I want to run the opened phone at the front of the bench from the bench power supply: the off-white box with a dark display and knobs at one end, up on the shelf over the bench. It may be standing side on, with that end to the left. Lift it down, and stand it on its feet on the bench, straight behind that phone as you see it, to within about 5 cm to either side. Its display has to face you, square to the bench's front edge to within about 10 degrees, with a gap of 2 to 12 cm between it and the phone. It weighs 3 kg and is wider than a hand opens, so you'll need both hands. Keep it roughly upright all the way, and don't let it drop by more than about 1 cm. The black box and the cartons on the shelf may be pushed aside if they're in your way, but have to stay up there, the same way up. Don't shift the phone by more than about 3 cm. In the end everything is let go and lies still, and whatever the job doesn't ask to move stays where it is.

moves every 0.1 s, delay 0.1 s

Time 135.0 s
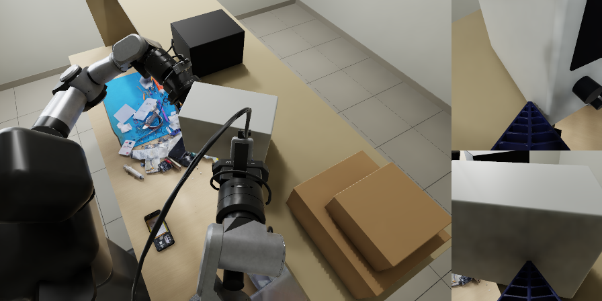C556 R510630339504531595600500496000e487638221 L485644380571531437433499425000e377647413

R503500503 L494500496500502500500
R502501503 L494500496
R502501503 L494501496501502500500
R502500503 L494500495
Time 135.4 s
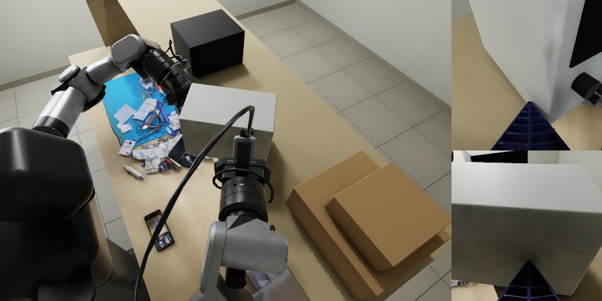C556 R511630340504531595600499495000e488638222 L483644379570531435432499426000e376647413

R501500503 L494500495500502500500
R501500503 L495500495
R500500502 L497500497
R500501502 L496500497500501500500
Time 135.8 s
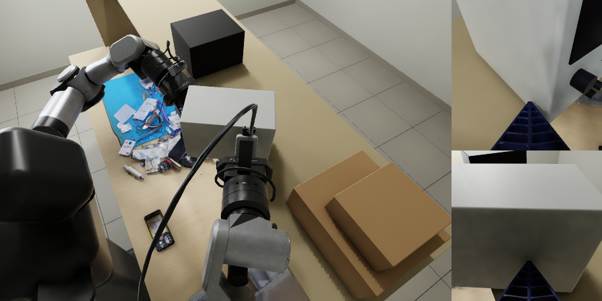C556 R512630340505531595600499495000e488638223 L481644377569531434431500428000e375647413

R500501503 L496500497
R500500503 L496501497501501500500
R500500503 L496501497
R500500503 L496500496500502500500
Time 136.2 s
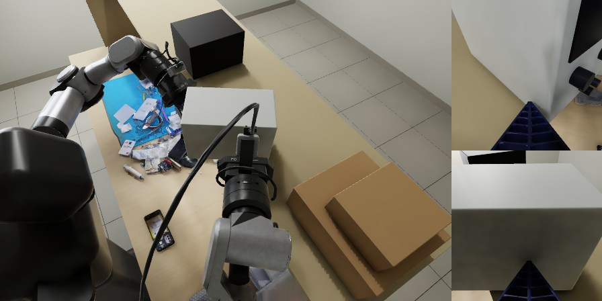C556 R513630341505531595600499495000e488638223 L480644376568531433430500428000e375648413

R499500503 L496500497
R499501503 L497500497
R499501503 L497500496500501500500
R499500503 L497500496
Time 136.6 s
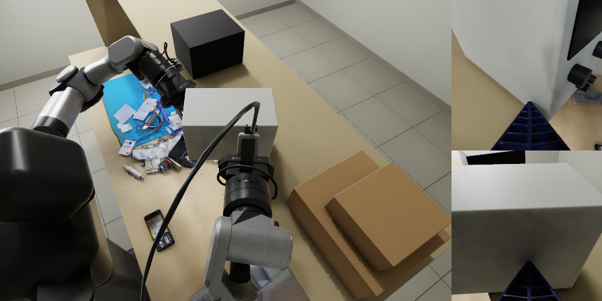C556 R513630342505531595600499495000e489638224 L479644375567530432429500430000e374648413

R499500503 L496500496501501500500
R499500504 L496500496501502500500
R500499503 L497500498
R500499502
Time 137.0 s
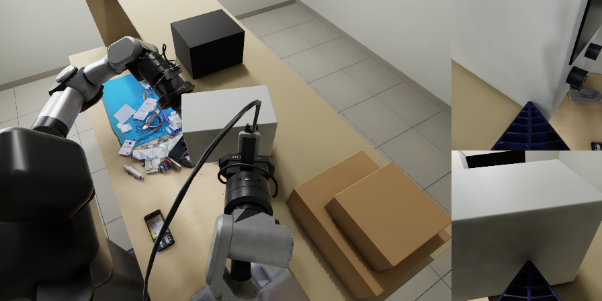C556 R514630342505531595600499495000e489638225 L478644373565531431427500431000e374648413

hold
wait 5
L499500500
R501500501 L498500498500501500500
R501500502 L497500496
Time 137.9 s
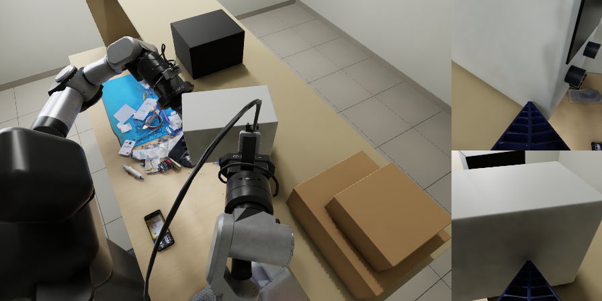C556 R514630343504531595600499496000e489638226 L477644373565531431427500431000e374648413

R502500502 L496500494
R502500502 L496500493500502500500
R502500502 L496500493
R502500502 L497500493499502500500
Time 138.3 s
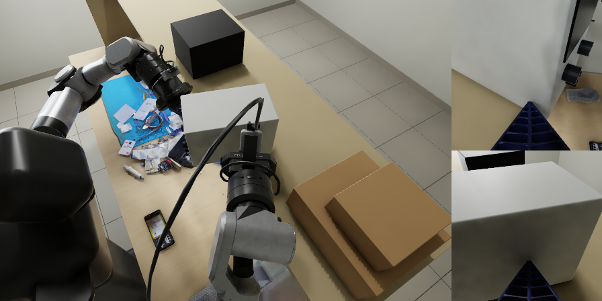C556 R514629344504531595600500496000e490638227 L476644371564531430426500433000e373648413

R501501502 L496500493499502501500
R501501502 L497501493
R502501502 L497501492500502500500
R501500503 L497501493
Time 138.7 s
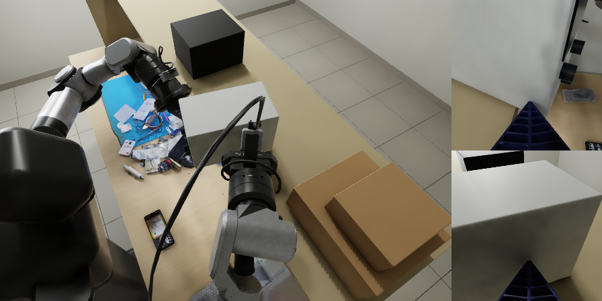C556 R515629344504531595600499496000e490638228 L475644369563531428425500434000e373648413

R501500502 L497501493500502500500
R501500502 L497501493
R501501502 L497501493500502500500
R501501503 L497500493500502500500
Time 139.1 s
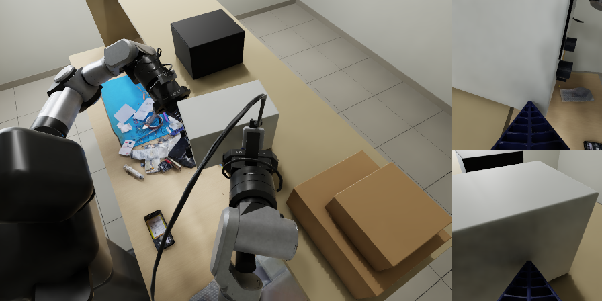C556 R516629345504531595600499496000e490638229 L474644366561531427424500436000e373648413

R501501503 L497500493500502500500
R501501503 L497501492500502500500
R501501502 L497501492499502501500
L499500495
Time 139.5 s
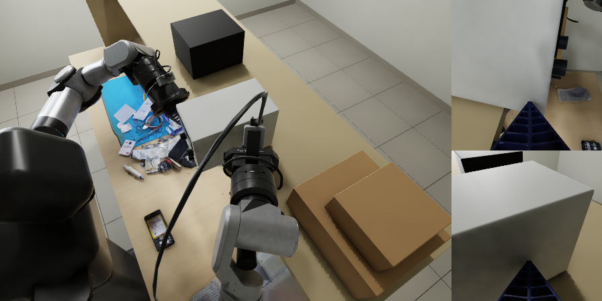C556 R516629347504531595600499496000e491638230 L473644364560531426422500437000e373648413

R500500501 L499501496500502500500
R500500502 L499501495
R500500502 L499501496
R501501499 L499500499
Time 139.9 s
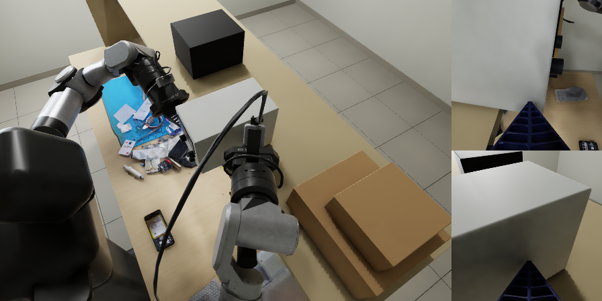C556 R516629347504531595600499496000e491638230 L472644362558531425421500439000e373649413

R502501496 L499500503
R502501495 L499500505499501500500
R504501494 L499501506
R505501493 L499501506
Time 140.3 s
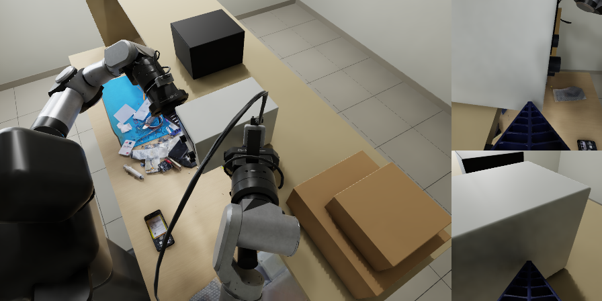C556 R516629347504531595600499497000e491638230 L471644363557531424420500440000e373649413

R505501493 L499501506
R505501493 L499500507
R505501493 L499500507501500501500
R505501495 L500501505
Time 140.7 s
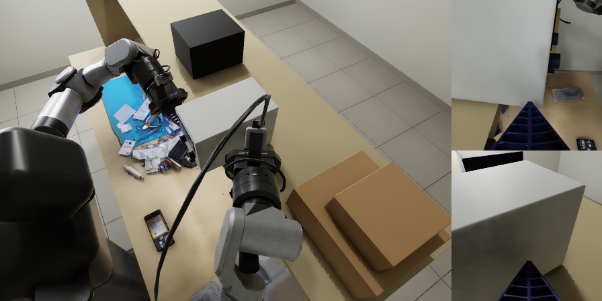C556 R517629345504531595600499497000e490639229 L470644364556531423420500441000e373649413

R504501497 L501500503
R502502497 L501501502
R502501498 L501501502
R502501498 L501501502
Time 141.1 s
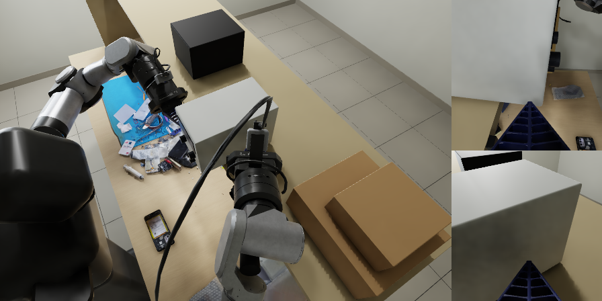C556 R518629344504531595600499496000e490639229 L470644365556531423419499441000e373649413

R502500498 L501501502
R501500499 L501500502
hold
hold
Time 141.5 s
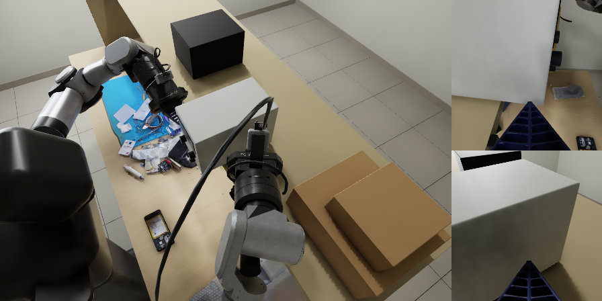C556 R518629344504531595600499496000e490639229 L470644365556531424420500440000e373649413

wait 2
R496504498500498500500 L502501500
R492508496500495500500 L503502501500501500500
R489510495500493501500 L504502501
R489510496500493501500 L504502501
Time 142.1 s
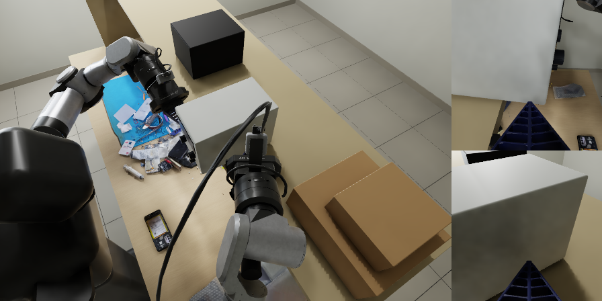C556 R516632343500531595600499501000e490640228 L471645366556532424419500441000e374649413

R491509496500494500500 L504502500499501499500
R490508496501494500500 L504502500
R490509496501494500500 L504502501500502500500e504496500
R489510496500493501500 L504501501e504494500
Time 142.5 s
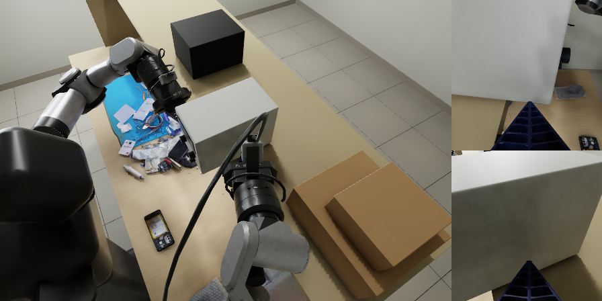C556 R512635341491531595600499510000e490644227 L472645366555531423419500442000e376650413

R488509496500493501500 L504502502
R491508496500494500500 L503502501
R491509496500494500500 L504502500499501500500
R490508496500494500500 L504502500
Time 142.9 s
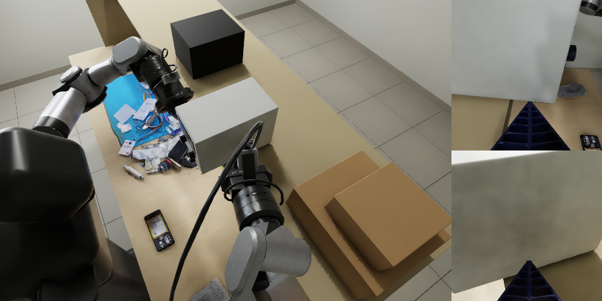C556 R508639339482531593598500519000e490647227 L474646367554531422418500443000e377648413

R489509495500494500500 L504502501500502500500
R489509495500493500500 L504502501
R490509496500493501500 L504501501e503495500
R491508497501494501500 L504501500e502494500
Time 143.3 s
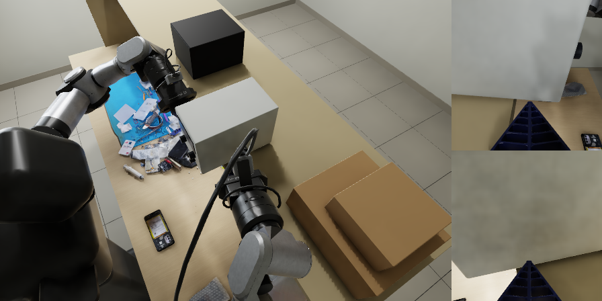C556 R503643337473531591596499528000e490650227 L475647368553531421417500444000e380649413

R490508497501494500500 L505502501500501500500
R489509496500494500500 L505502500
R489509496500493500500e500499498 L505502500
R490508497500494501500e500498498 L504501500
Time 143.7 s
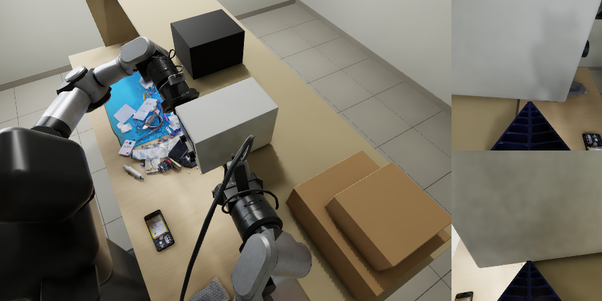C556 R499647335465531588593499537000e489652228 L477648368552531421417500445000e382648412

R493506501499497501500 L504501496
R493502505 L505501493
R493500506 L503500492e501493500
R494499504 L500499493e499492501
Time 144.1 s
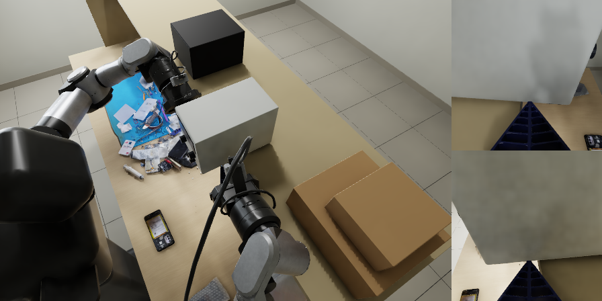C556 R496649336461531587591501541000e489652228 L479648367552531421416500445000e383648412

R494499503 L499499495
R495499503 L499499493
R495499503e500493497 L499499493
R493499504e500493497 L499498492
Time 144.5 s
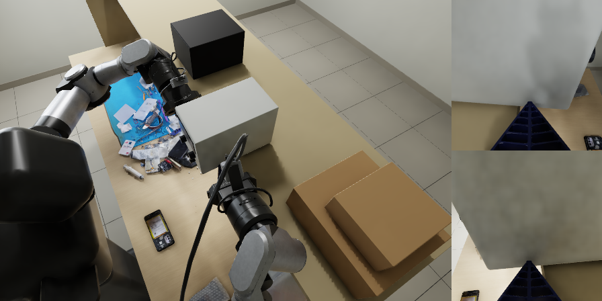C556 R495649336461531587591501540000e489651227 L479648366553532421417500444000e382646413

R492499503501498499500 L498498491499502500500
R491499502 L497498491499503500500
R490499502 L496499490499503500500
R490499501500497501500 L495499490499503500500
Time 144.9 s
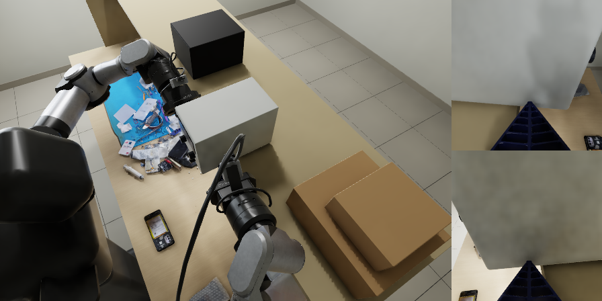C556 R495649336462531587592499540000e489650226 L479648366553532422417500444000e381646413

R489499501500497501500 L495499489498503500500
R489498501501497501500 L494499489498503500500e496496501
R488498501501497501500 L494498489499503500500e496495501
R488498500501497500500 L494499489
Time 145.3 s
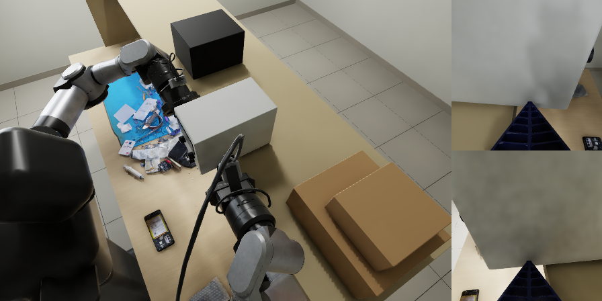C556 R494649336462531587591500541000e489650225 L478648365553532421417500444000e380645413

R488498500501497500500 L494498489
R488498500501496501500 L494498490
R487498500501496501500e500495498 L494498490499503499500
R488498501500497501500e500494498 L494498490499503499500
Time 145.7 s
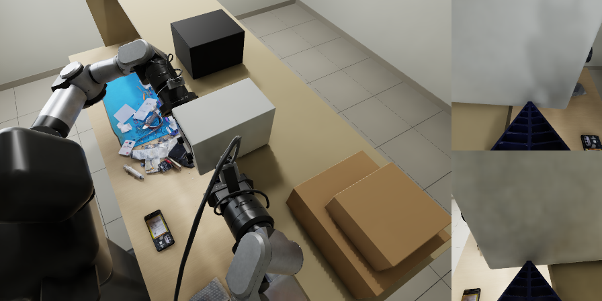C556 R493649335460531586591500542000e489650225 L476648364552532421416500445000e379644413

R488498501 L494498490
R488498501501497500500 L494498490
R488498500501496500500 L493498489498503500500
R488498500501496501500 L493498489498503500500
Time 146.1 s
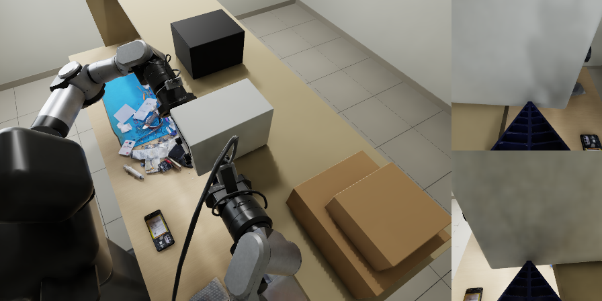C556 R492649334460532586590500543000e488648223 L475648364552532421416500445000e377644413

R487497500501497501500 L493498489
R488497500501497501500 L494498490
R491497500501499501500 L495498493499501500500
R494497499 L496498495499500500500
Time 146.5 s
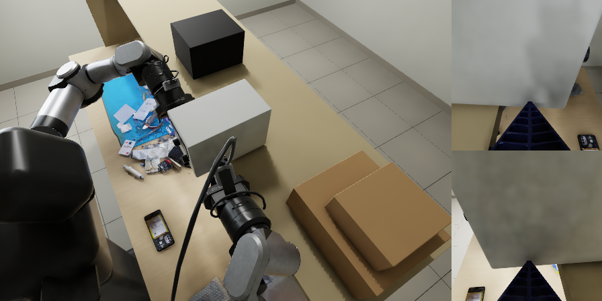C556 R490649334459532585590500544000e488649223 L473648363551532420416500446000e376644413

R496497498501501500500 L497498498499499500500
R499498498501502500500 L498498500499498500500
R501499498500503500500 L498498502499497500500
R503500497500503500500 L499499504500497500500
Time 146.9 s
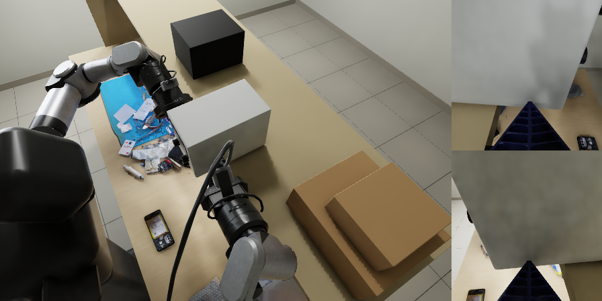C556 R490649333460531587591500542000e487648220 L473648363553531422417500444000e373643414

R503499497500503500500 L499500504500497500500
R504500497500503500500 L499500504500497500500
R503499497501503499500 L499500504499497500500
R503499498501503500500 L499499504499497500500
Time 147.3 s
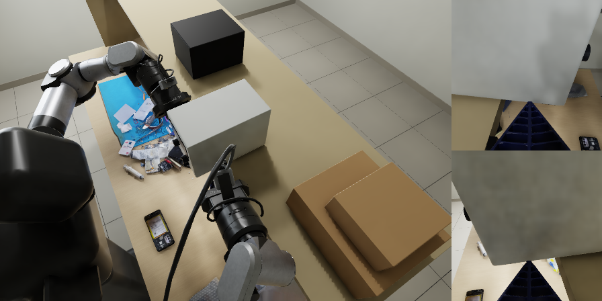C556 R491649332465531588593500537000e486648218 L472648365557531424420500440000e370642414

R503500498 L499500504
R502500499
hold
hold
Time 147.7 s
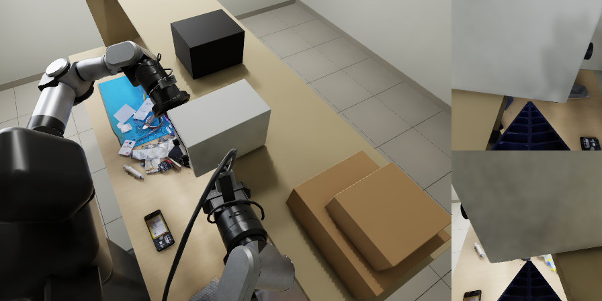C556 R492649331466530589594500535000e485647216 L472648366559531425421499438000e368642414

hold
R500505500499507499500 L500506500501493500500
R501511500498513499500 L501512501501487501500
R498510499498509499500 L498511498501491501500
R497511500499508500500 L499512498501492501500
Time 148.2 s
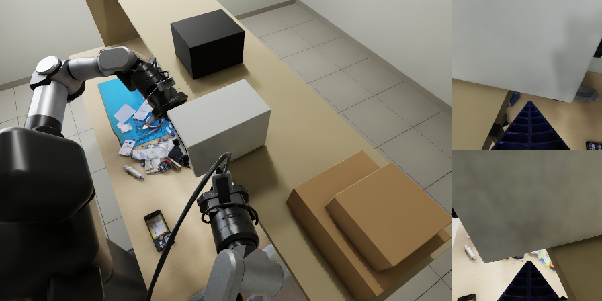C556 R493651331477532592597500524000e482645211 L473650367567532432429500430000e362638413

R500512502499512499500 L502513499501489502500
R498512501498509499500 L500512498501491502500
R496509505499503499500 L503509494501496501500
R498508511499502499500 L508508492501498500500
